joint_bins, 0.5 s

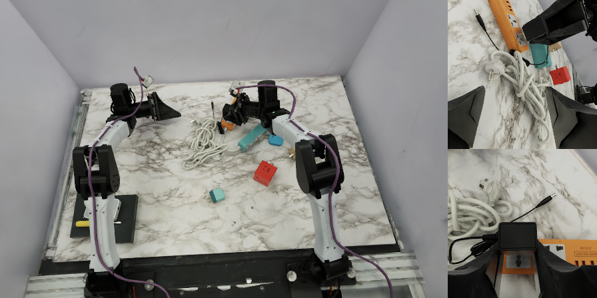R joints 13 137 102 5 -45 -26, 568 -60 74, 43 83 -35, 89 -45 4, 35. L joints 0 151 117 12 74 -32, 569 135 90, 24 -96 -11, -55 -23 80, 75. Camera -3 -21 889, 45 -1 -89, -6 -100 -1

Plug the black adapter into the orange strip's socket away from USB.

128 128 129 127 128 128 0 128 128 128 128 128 128 213
